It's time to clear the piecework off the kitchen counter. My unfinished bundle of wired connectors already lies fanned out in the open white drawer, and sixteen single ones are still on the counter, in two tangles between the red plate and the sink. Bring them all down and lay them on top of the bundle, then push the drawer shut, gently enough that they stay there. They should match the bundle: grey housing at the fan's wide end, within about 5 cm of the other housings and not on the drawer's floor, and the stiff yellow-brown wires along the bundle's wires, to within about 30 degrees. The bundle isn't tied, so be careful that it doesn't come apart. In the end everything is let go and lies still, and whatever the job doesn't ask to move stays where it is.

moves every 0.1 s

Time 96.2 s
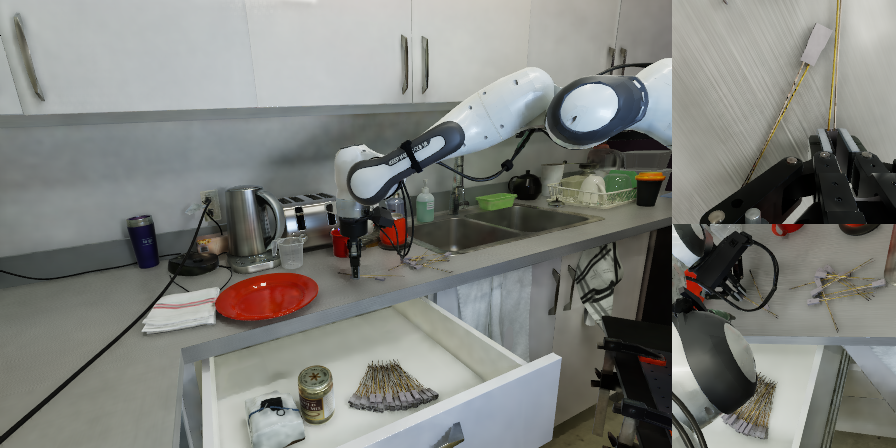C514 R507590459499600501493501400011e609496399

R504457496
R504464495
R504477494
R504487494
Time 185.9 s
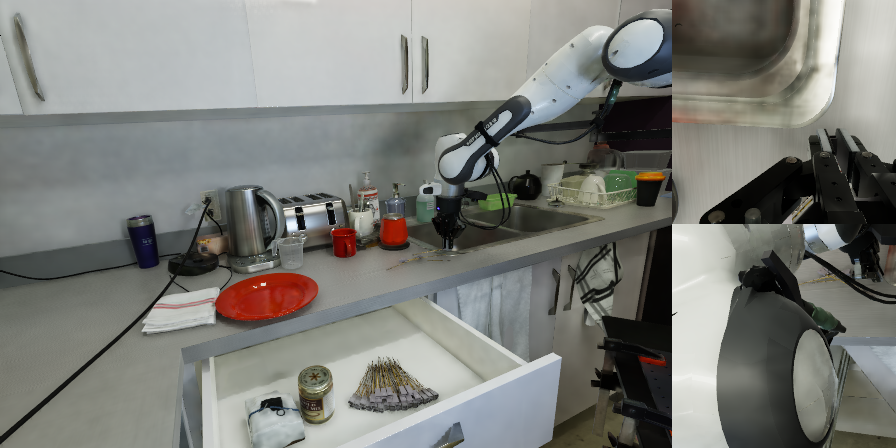C514 R583587497499600502543502410011e643472406

R504462490
R504475489
R503485489497500500490
R503491489497500500490
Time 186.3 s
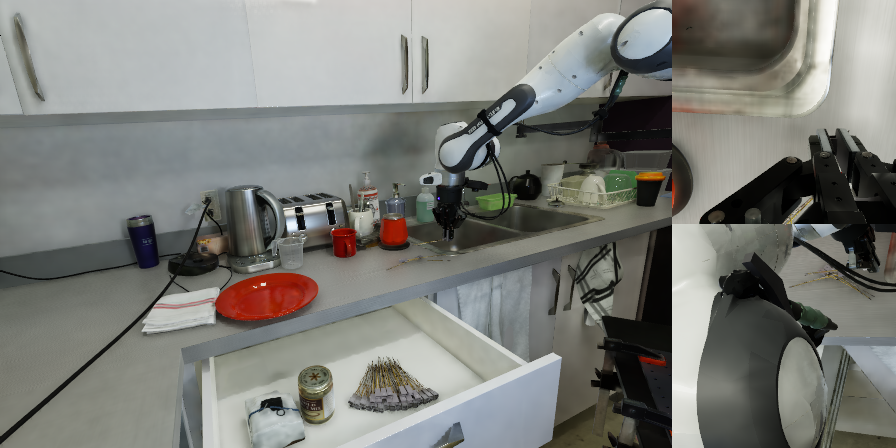C514 R583581497500600503543503410011e644469404

R502493489497500500490
R502493489497500500490
R502493489497500500490
R502493491
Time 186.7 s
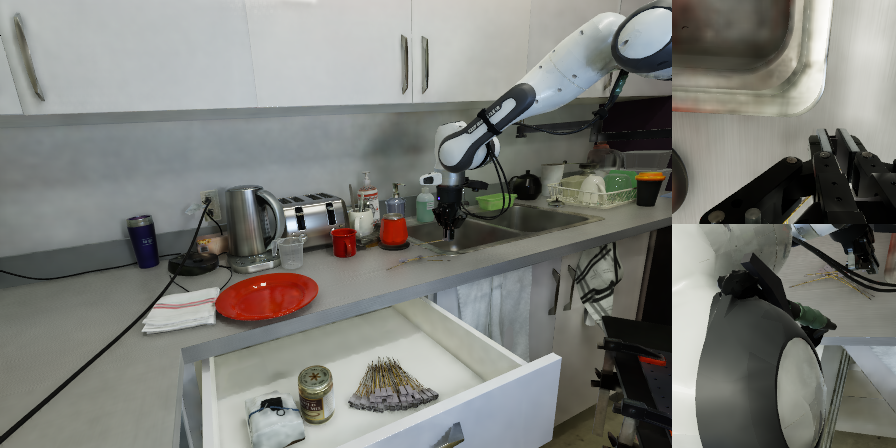C514 R583581496500600502543501410011e644469403

R502494493
R502496495
R502499496
R501501497
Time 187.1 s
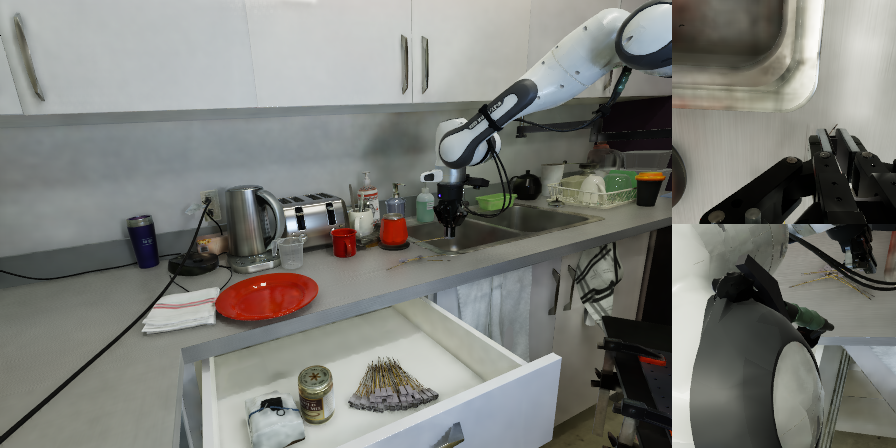C514 R583579495500600500542500409011e645468403

R501502498
R500502499
hold
hold
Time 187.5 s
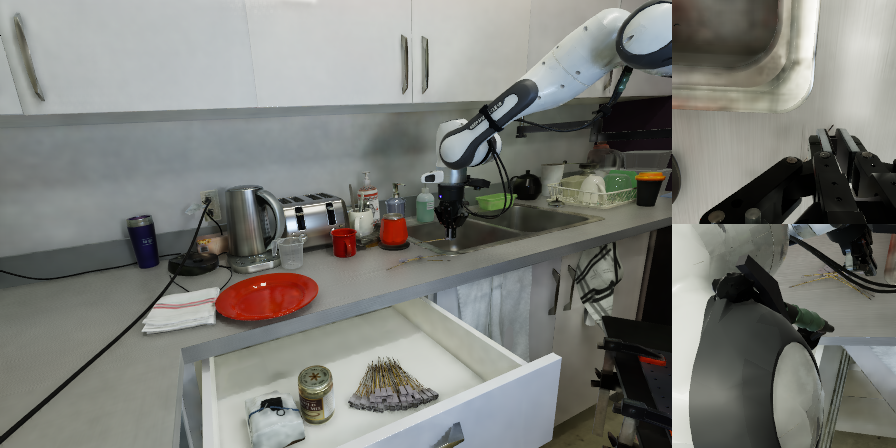C514 R584580494500600500543500410011e645468402

hold
hold
hold
hold
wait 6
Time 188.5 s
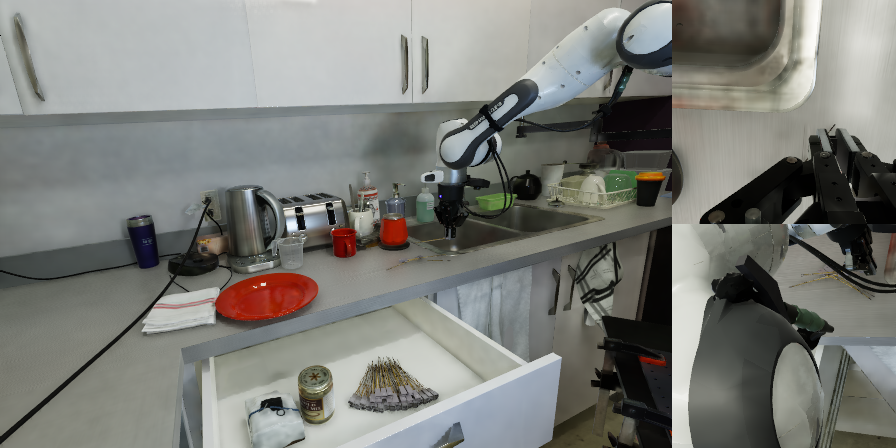C514 R584579494500600500543500410011e645468402

hold
R496500493499511500490
R491500485498521500490
R481500466498533499490
R471499449498539498490
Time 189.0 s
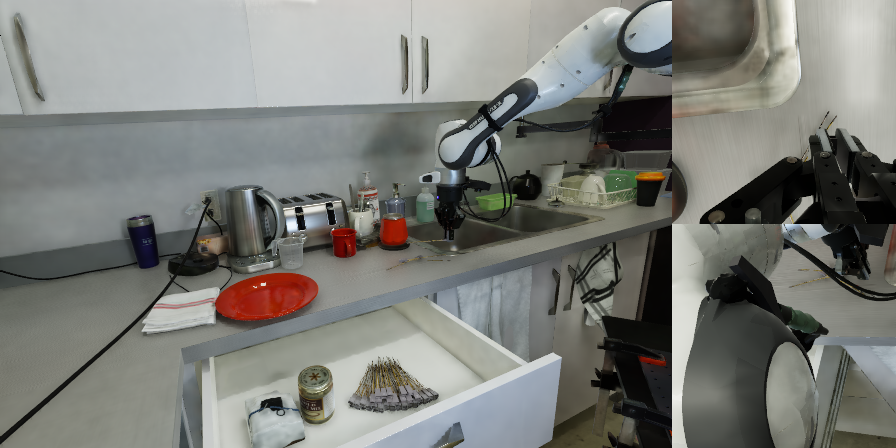C514 R580580490499600498524498403011e644467401

R463498432498544497490
R460497423498547497490
R461496420498550497490
R463496421498552496490
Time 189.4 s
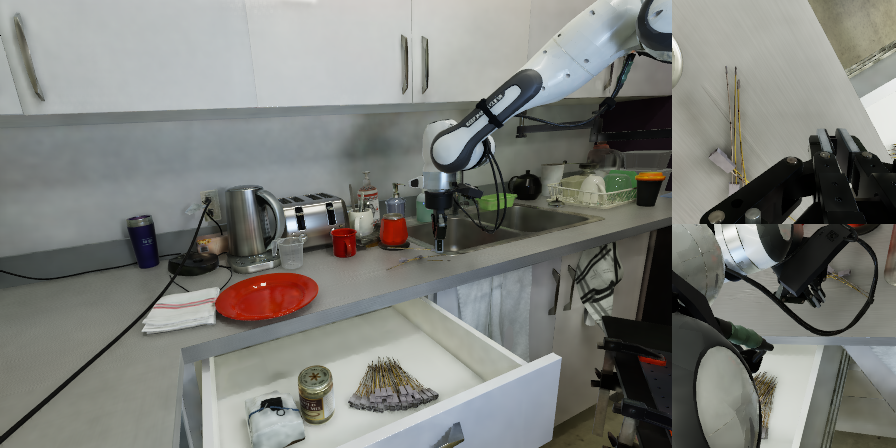C514 R566580467499600495478495403011e641463392

R465497422498553496490
R464497423498554495490
R464498424498554495490
R463498424498553495490
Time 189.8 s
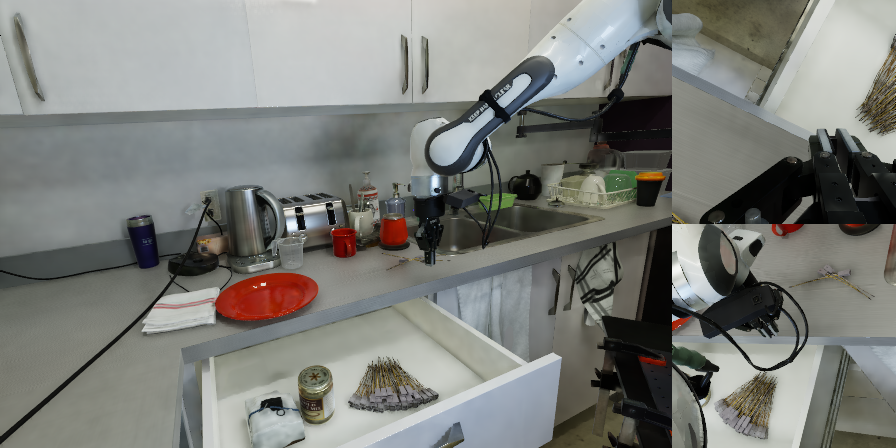C514 R553580442500600491432494427011e639460384

R462498425499551495490
R461498425499550494490
R460499424498547494490
R459500424498544494490
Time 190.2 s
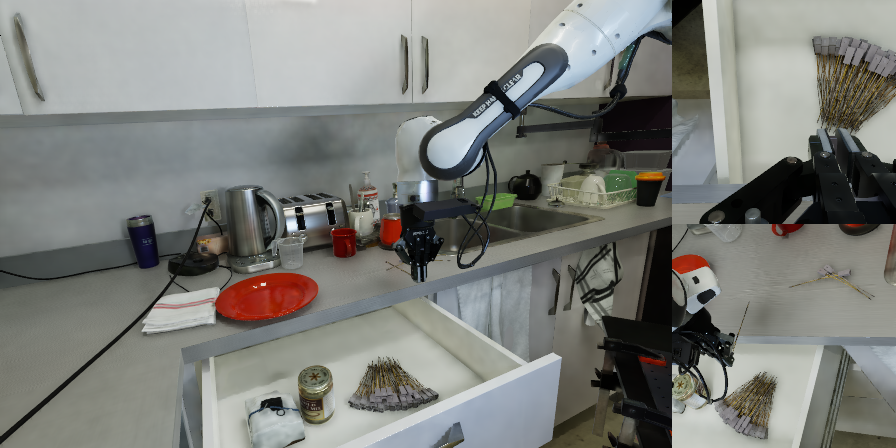C514 R540580418500599489406496467011e636459377

R459508426499535495490
R459516428499527496490
R464541442499517497490
R470563456499510498490
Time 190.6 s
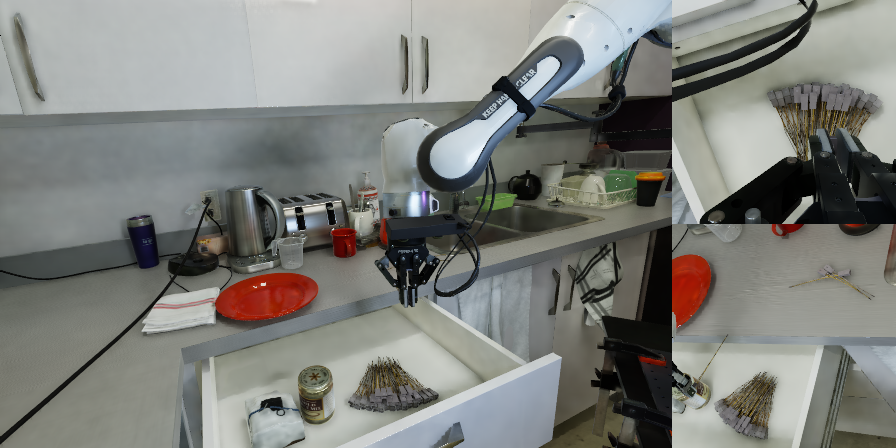C514 R529584396499599488400498491011e630461373

R480584479500506498490
R488596496500504497490
R491593509501503497490
R490587517501502497490
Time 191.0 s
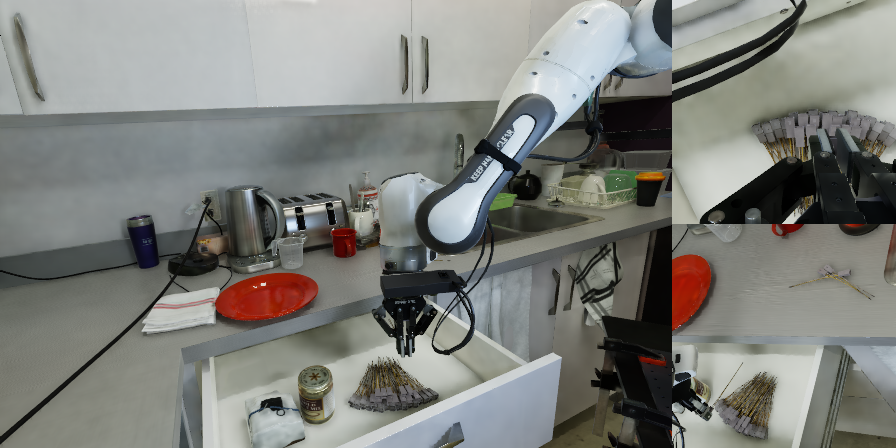C514 R528608391499599487400499494011e619470378

R488572517502501498490
R486560515
R486545511
R488534508
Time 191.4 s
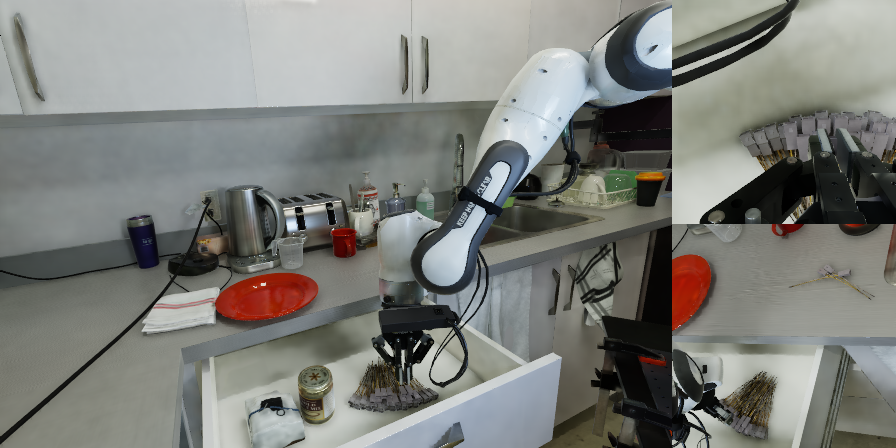C514 R527625394499599486400499496011e611480382

R489525507
R491520506502499498490
R492517506502499498490
R493515505502499498490
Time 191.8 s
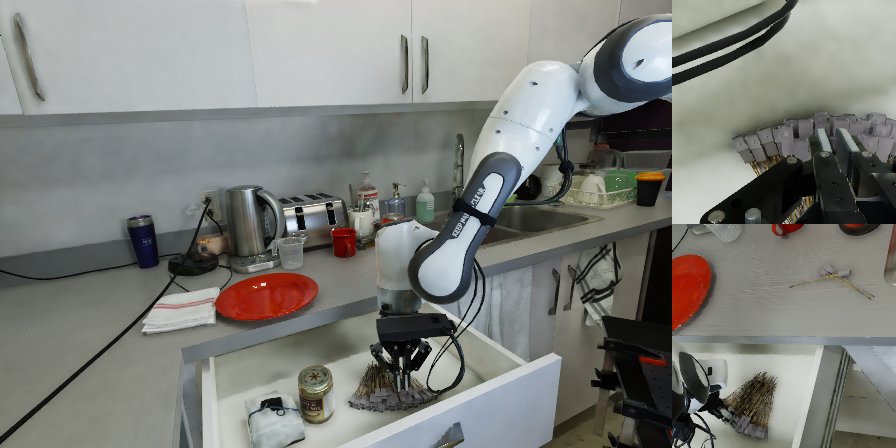C514 R526628395499599486400499497011e609483383

R494513505502498498490
R494511505503498498490
R494509505503498498490
R494509505503498498490
